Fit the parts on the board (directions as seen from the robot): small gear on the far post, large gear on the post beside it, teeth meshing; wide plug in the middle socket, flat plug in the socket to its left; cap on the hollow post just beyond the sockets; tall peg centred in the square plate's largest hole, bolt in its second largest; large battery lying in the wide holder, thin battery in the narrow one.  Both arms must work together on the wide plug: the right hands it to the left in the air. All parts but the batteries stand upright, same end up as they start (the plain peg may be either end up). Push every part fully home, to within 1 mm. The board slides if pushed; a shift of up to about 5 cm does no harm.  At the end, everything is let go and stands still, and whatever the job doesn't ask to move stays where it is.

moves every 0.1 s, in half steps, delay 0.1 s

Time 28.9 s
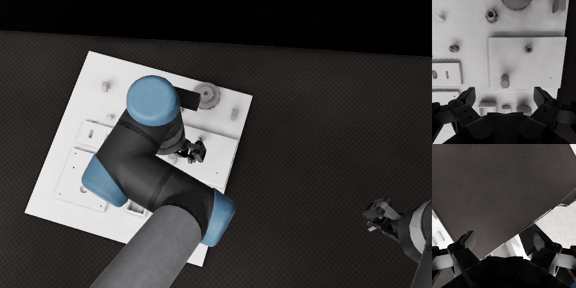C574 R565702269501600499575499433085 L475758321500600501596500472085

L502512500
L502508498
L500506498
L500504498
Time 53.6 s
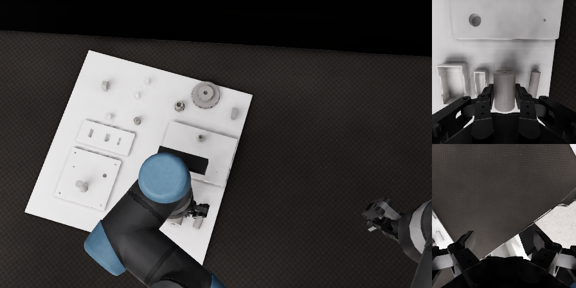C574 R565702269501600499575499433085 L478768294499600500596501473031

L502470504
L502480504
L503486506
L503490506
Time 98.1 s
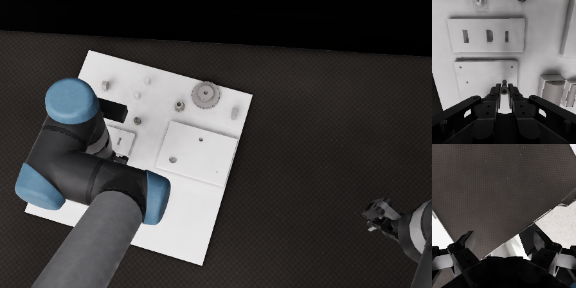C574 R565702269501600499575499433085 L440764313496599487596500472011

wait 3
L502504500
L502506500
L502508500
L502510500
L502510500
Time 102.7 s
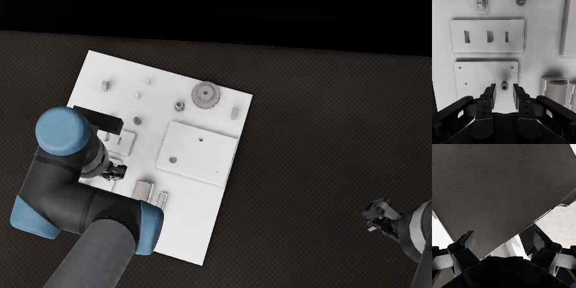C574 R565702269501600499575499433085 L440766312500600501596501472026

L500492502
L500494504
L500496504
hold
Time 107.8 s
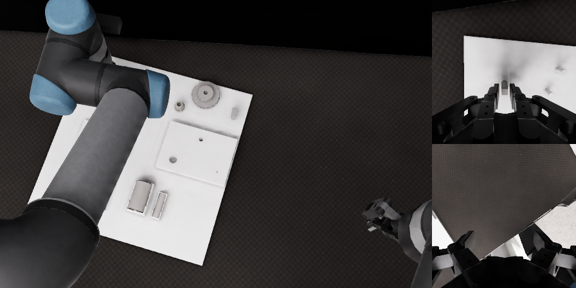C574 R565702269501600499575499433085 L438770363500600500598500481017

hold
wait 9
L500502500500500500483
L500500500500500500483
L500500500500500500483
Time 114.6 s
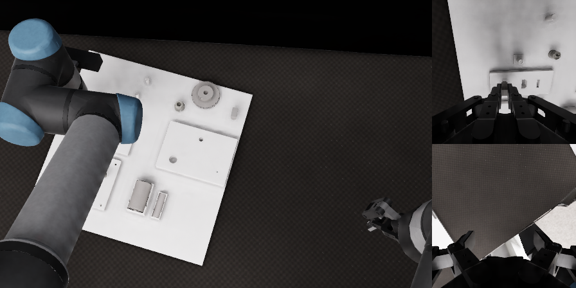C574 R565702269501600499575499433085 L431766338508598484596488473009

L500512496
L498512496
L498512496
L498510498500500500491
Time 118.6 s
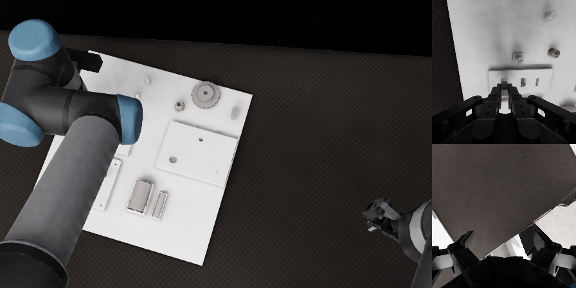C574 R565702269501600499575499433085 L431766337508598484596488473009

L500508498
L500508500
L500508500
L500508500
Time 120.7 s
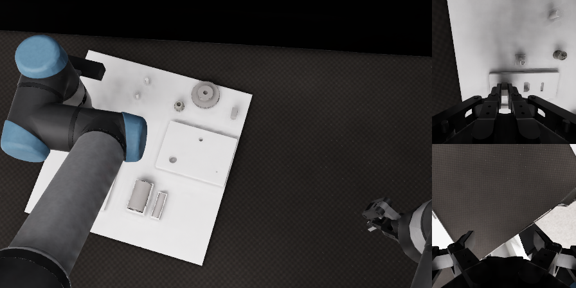C574 R565702269501600499575499433085 L431770337504600491596493472009

L498496502
L498496502
L500496502
hold
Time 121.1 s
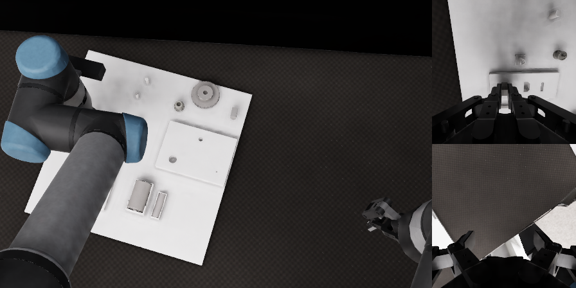C574 R565702269501600499575499433085 L431769337504600492596494472009

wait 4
L500502500504500502491
L502502498509500505491
L502504498515500506491
L502506498517500508491
L502506498515500506491
L502506498511500505491
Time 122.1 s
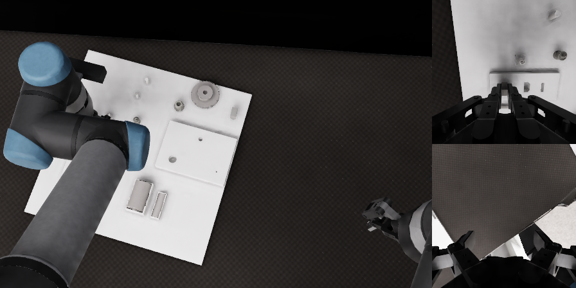C574 R565702269501600499575499433085 L431769337501600498596498472009

L502504498506500501515
L500502498502500502515
L500500498500500500515
L500498500500500500515
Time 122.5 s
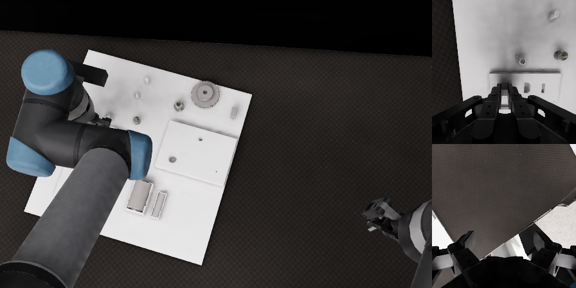C574 R565702269501600499575499433085 L431769337500600500596500472016

L500490498500500500508
L500480498
L500472498500500500506
L502468498500500500506
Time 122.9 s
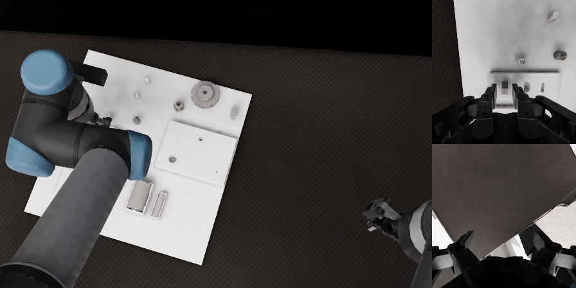C574 R565702269501600499575499433085 L431768337500600500596500472024

L502474500500500500506
L502482500500500500506
L502488502
L500494502
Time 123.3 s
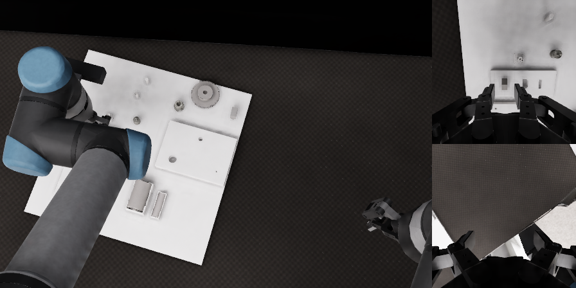C574 R565702269501600499575499433085 L431765336500600501596500472030

L500496502
hold
hold
hold
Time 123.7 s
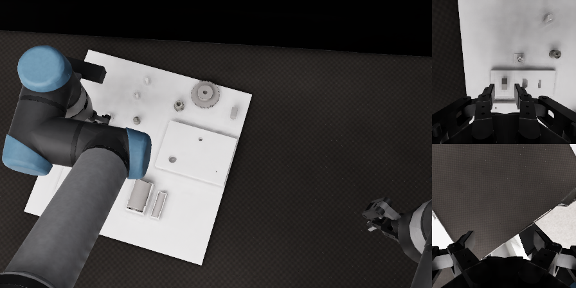C574 R565702269501600499575499433085 L431765337500600501596500472030

hold
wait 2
L550502516
L644506542
L693508550
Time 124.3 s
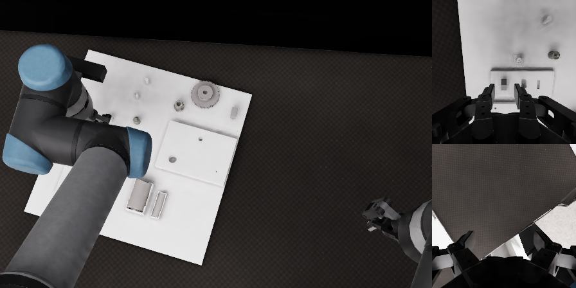C574 R565702269501600499575499433085 L434764338500600501596500472030

L672510543
L626508528
L572508514
L537508504
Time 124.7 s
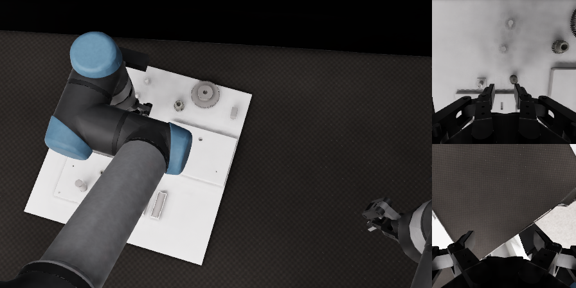C574 R565702269501600499575499433085 L453765343500600501596500472030

L516508500
L508506499
L504506500
L500504500
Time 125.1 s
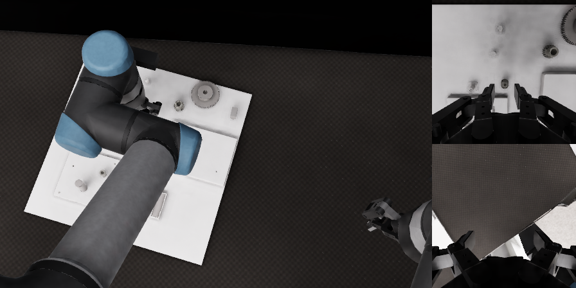C574 R565702269501600499575499433085 L456765343500600501596500472030

hold
hold
hold
hold
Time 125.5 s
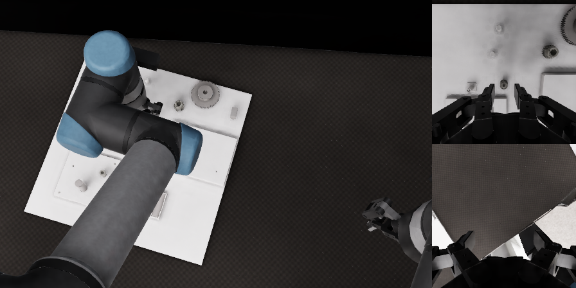C574 R565702269501600499575499433085 L455766343500600500596500472030

hold
L498512500
L498538500
L498550500
L498546498
L498534498
L500522496
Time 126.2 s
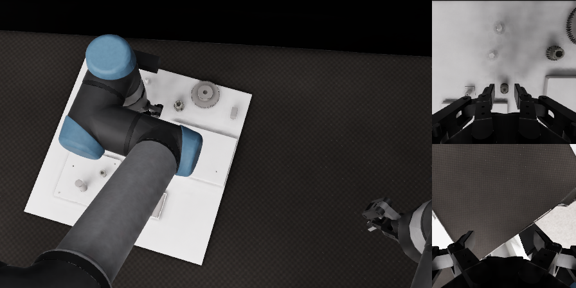C574 R565702269501600499575499433085 L455770344500600501596500472030

L500512496
L500508496
L500506496
L500504496
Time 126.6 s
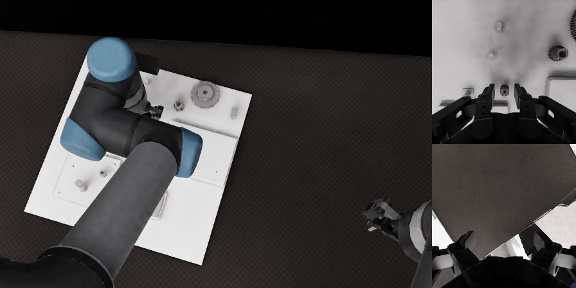C574 R565702269501600499575499433085 L455772344500600501596500472030

hold
hold
hold
hold
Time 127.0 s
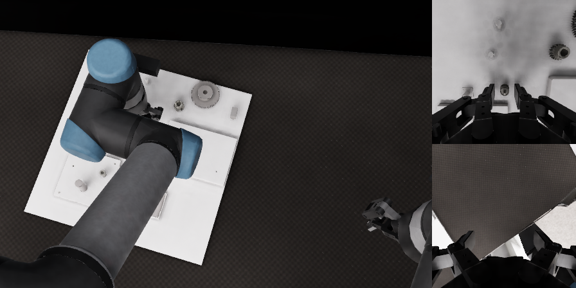C574 R565702269501600499575499433085 L455772343500600500596500472030

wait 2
L500498502500502500490
L500498502500502500490
L500498502500502500490
hold
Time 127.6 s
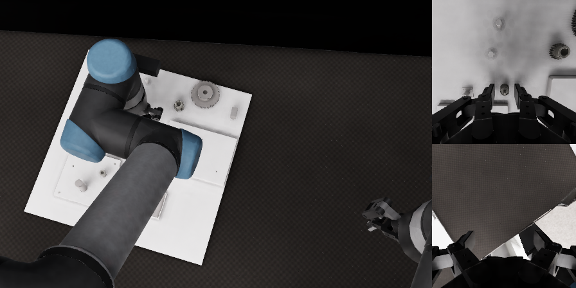C574 R565702269501600499575499433085 L455772343500600500596500472022

hold
hold
hold
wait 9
L500500498500500500480
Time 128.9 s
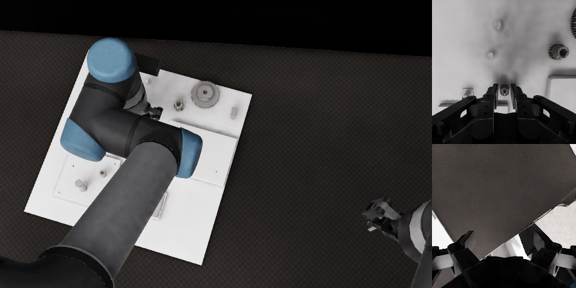C574 R565702269501600499575499433085 L455772343500600500596500471020

L500500500500500500480
L500500500500500500480
hold
L500502498500500500488
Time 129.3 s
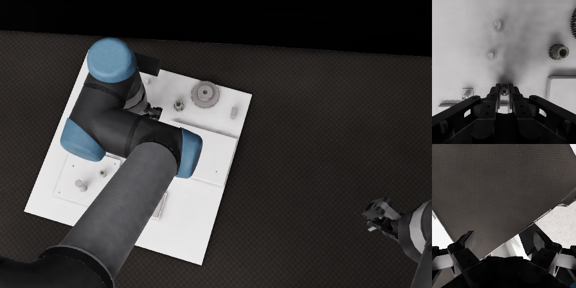C574 R565702269501600499575499433085 L455772343500600500596500471012

L500502500500500500488
L500500500500500500488
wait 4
L500494498
L500486498
L500486498
L500486500
L500488502
L500490502
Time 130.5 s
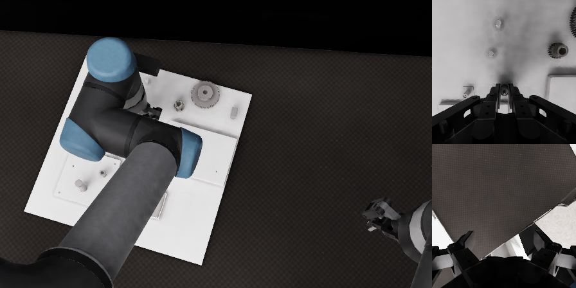C574 R565702269501600499575499433085 L455771343500600500596500471012

L500492504
L502492504
L502492504
L500494504
L500496502
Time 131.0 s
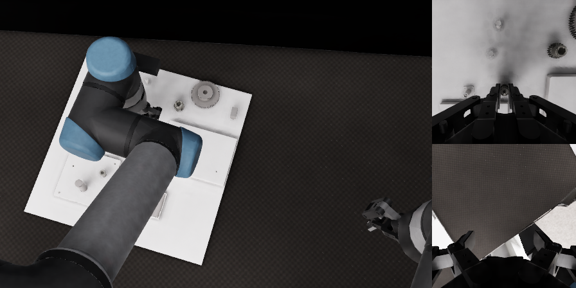C574 R565702269501600499575499433085 L455770343500600500596500471012

hold
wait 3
L468486504506500497490
L411460510519500494490
L380444510527500491490
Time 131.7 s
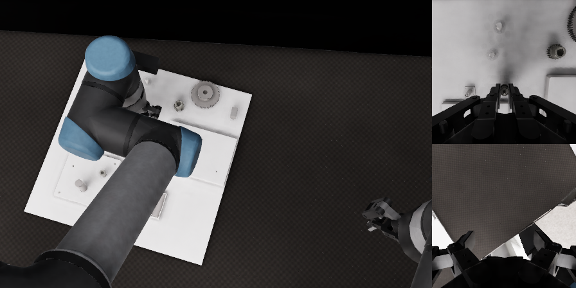C574 R565702269501600499575499433085 L452768344501600503596500472012

L392452508523500493490
L422466503517500494490
L454482499510500497490
L477494497
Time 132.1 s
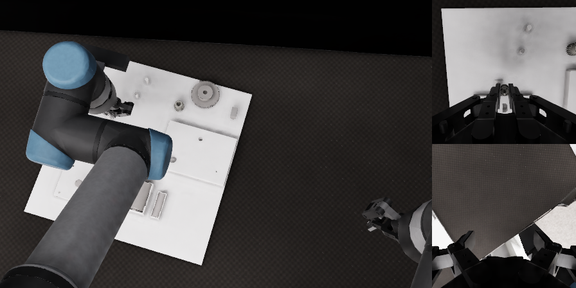C574 R565702269501600499575499433085 L441763345503599512596500472012

L489498495
L496502496
L498502496
L500502498
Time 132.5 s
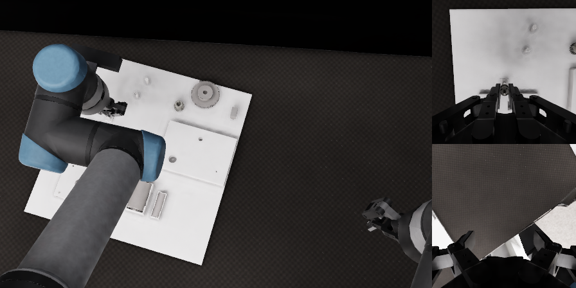C574 R565702269501600499575499433085 L440763345504599513596500472012

L500502498
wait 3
L500504500
L500508498
L500512498
L500516498
L500516500
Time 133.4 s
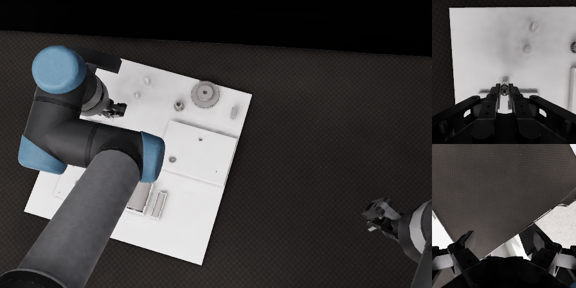C574 R565702269501600499575499433085 L440763345504599513596500472012

L500518500
L500518500
L500516500
L500516500
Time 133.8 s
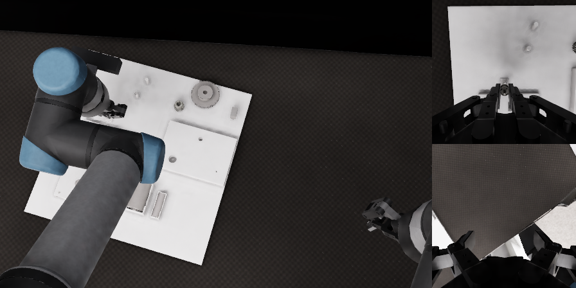C574 R565702269501600499575499433085 L440765345504599513596500472012

L500516500
L500514498
L500514498
L500514498
